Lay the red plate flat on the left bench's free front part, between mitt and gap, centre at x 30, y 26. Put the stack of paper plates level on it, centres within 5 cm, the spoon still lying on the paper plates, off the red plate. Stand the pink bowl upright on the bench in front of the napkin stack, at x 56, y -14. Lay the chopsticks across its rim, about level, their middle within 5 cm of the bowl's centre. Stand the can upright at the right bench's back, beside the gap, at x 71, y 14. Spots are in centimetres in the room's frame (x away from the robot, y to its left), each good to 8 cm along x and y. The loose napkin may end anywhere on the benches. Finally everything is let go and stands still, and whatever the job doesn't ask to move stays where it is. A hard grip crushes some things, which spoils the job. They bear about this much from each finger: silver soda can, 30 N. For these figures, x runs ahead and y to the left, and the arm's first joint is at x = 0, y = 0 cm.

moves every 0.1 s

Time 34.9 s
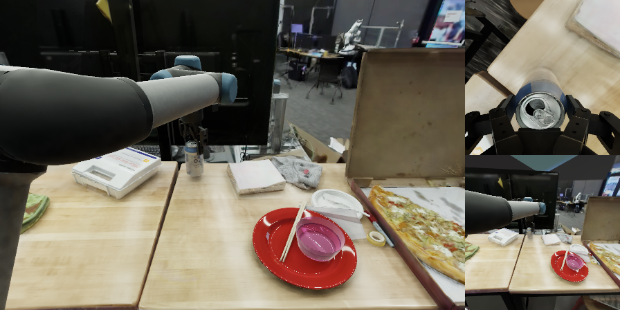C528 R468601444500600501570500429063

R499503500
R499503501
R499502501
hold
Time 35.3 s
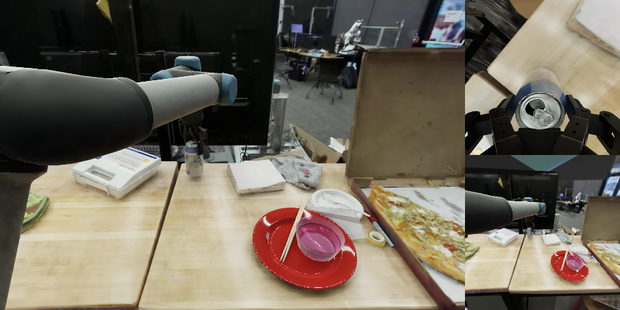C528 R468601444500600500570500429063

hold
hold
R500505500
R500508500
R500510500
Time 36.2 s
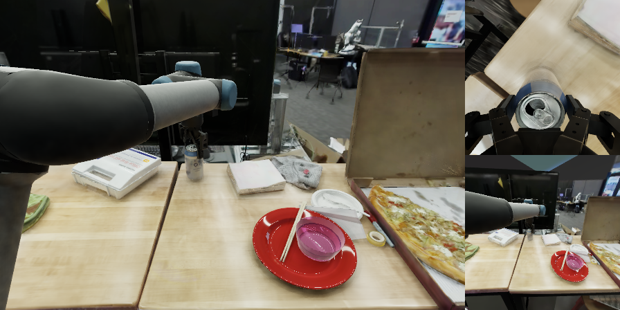C528 R468605444500600500570500429063

R500505500
R500503500500500500522
R500502500500500500522
R500501500500500500520
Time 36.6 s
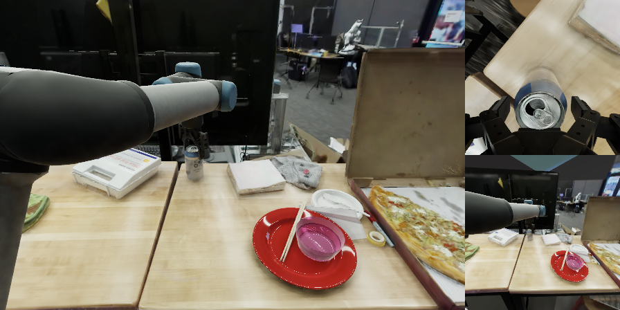C528 R468606444500600500570500429081

R500501500500500500507
hold
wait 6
R500477500
R500454500
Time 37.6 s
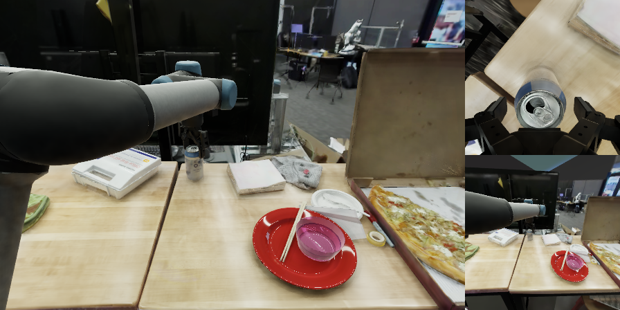C528 R468602444500600500570500429085

R500460500
R500482500
R500497499
R500496500
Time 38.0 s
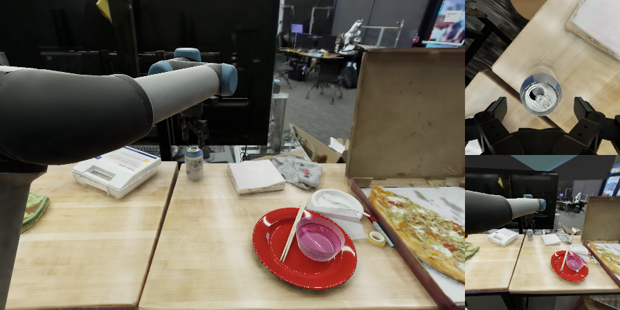C528 R468596444500600500570500429085

R500496500
R500496500
R500498499
hold
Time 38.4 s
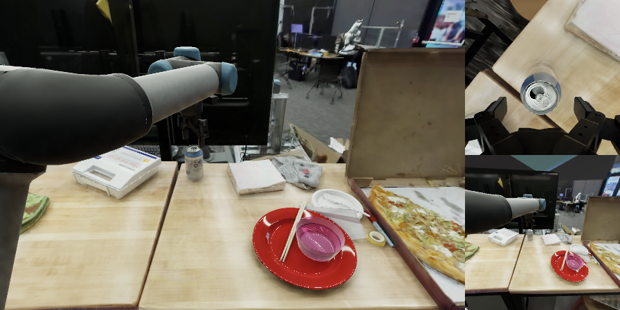C528 R468595444500600500570500429085

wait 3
R508500498
R529502490500501502500
R559505478500502503500
R587508463500503505500
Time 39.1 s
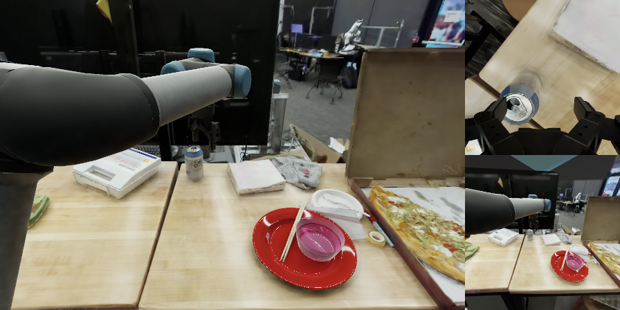C528 R481596439498600500569502428085

R607511448501504505500
R619513431503504506500
R622514416505505506500
R618514403506505506500
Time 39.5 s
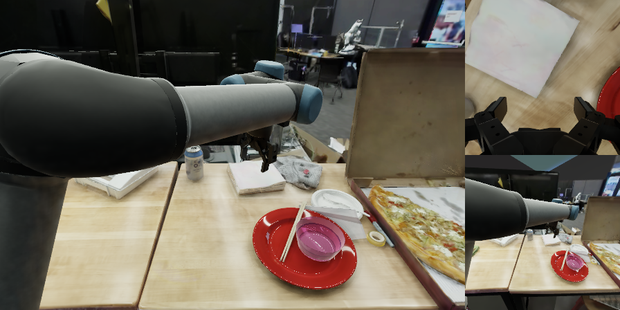C528 R518600417491600503565508425085

R608514394506506506500
R594514390507506505500
R579514391508506503500
R562512399508505502500
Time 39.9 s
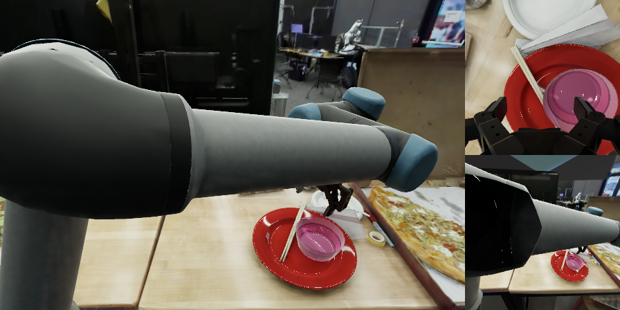C528 R555605378486598513559519421085

R546510413507504501500
R531508434505503500500
R518506459503502500500
R507503482
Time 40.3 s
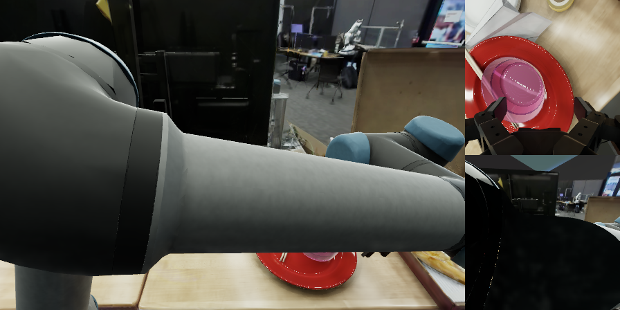C528 R568608351486597520555525420085

R501501496
hold
hold
hold
R499507501500500500460
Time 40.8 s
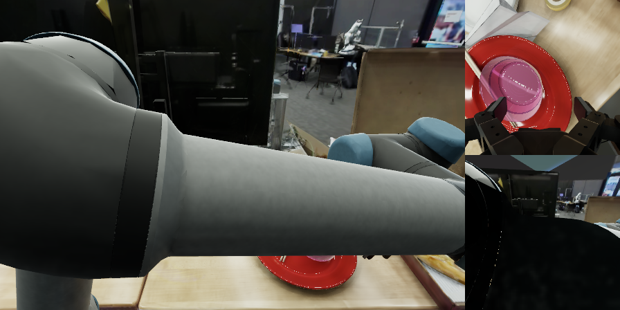C528 R569608350486597520555525420083

R498513501500500500460
R498517501500500500460
R498516501500500500472
R498517503500500500487
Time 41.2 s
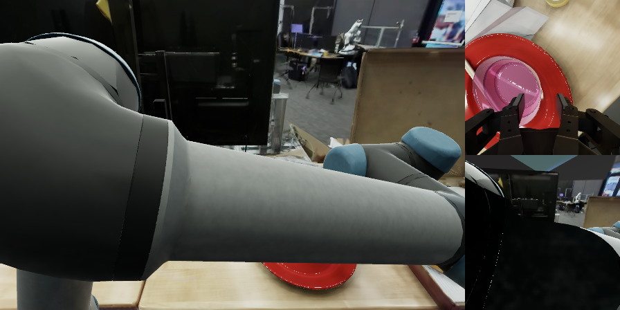C528 R568612350486597521555525420040

R498518504
R498519504
R498514503
R498512502
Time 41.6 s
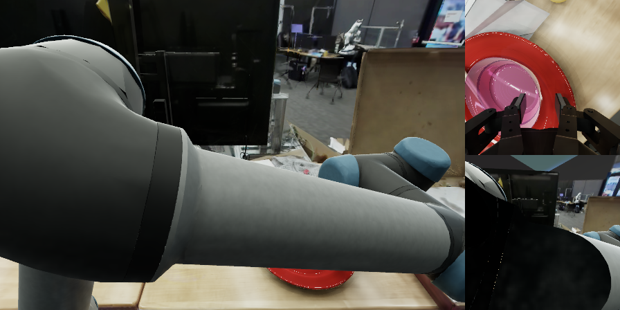C528 R568617351487597521555525420038

R498511502
R498511502
R498509502
R499507502
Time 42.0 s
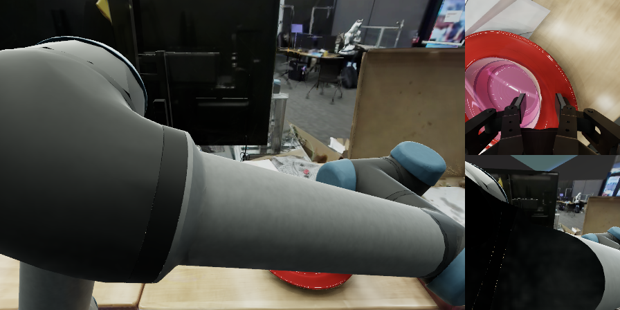C528 R567619352487597521555525420038

R499506501
R499505501500500501462
R499504501500500501462
R500503501500500501464
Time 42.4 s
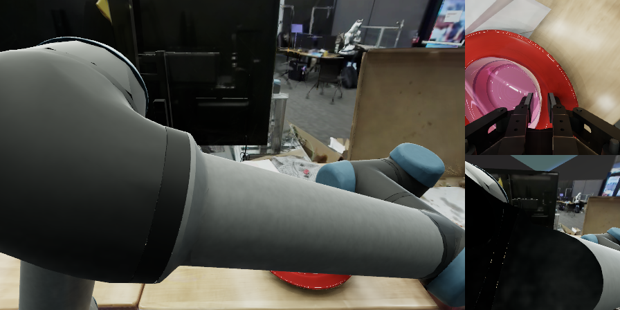C528 R567620352486597521555525420012

R500503501500500501481
R500502500
R500503500
R500503500
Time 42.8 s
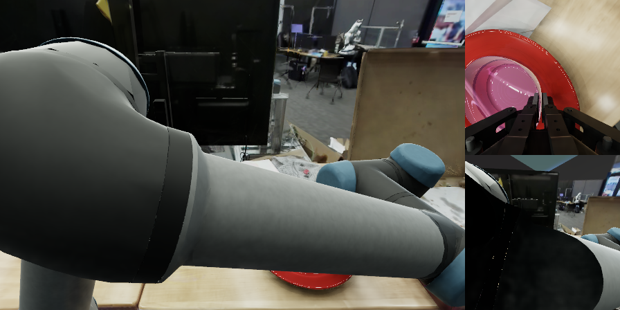C528 R567620352486597521555525420004

R500503500
R500503500
R500503500
R500503500
R500484500
R500465500
R500469500
R500487500
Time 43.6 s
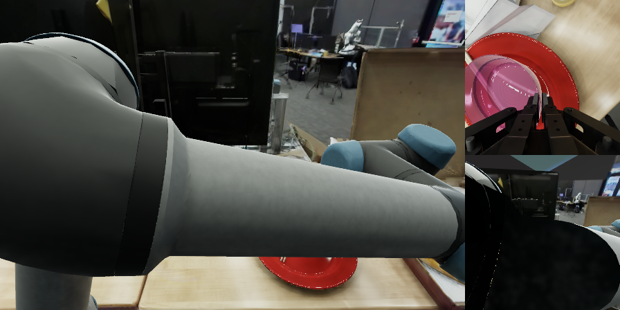C528 R567611352485597521555525420003

hold
hold
R493500511500494500497
R472500539500480499497
R444501572499462499497
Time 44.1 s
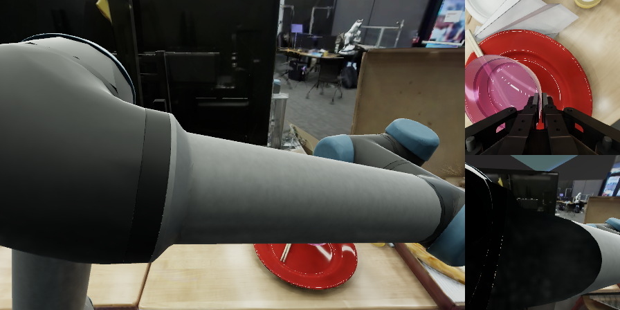C528 R561611361483597518567525430003

R418502592499449499497
R406502592499445500497
R411502577500451501497
R437502550500466501497
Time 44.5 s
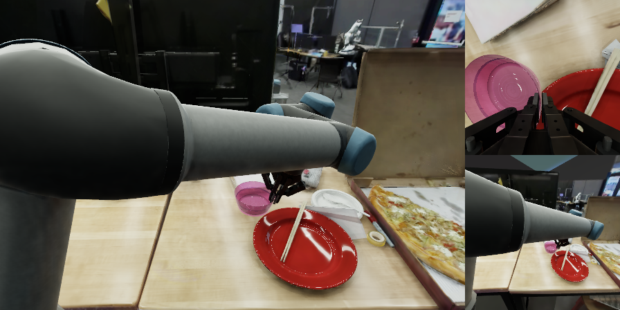C528 R529611392476597504595524483003

R470502522500484501497
R493501504500496500497
hold
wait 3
R500507500
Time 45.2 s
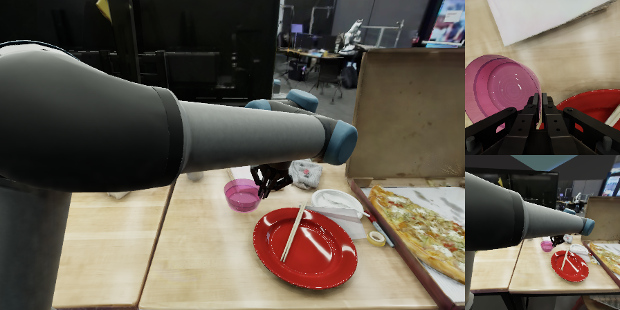C528 R524612395475597503597525491003

R500513500
R500517500
R500517500
R500515500
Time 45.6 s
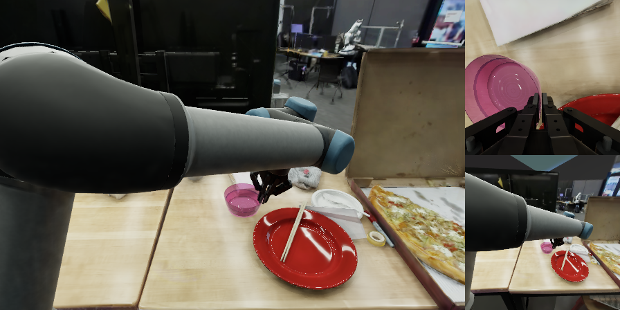C528 R525617395476597503597525491003

R500513499
R500511499
R500509499
R500508500
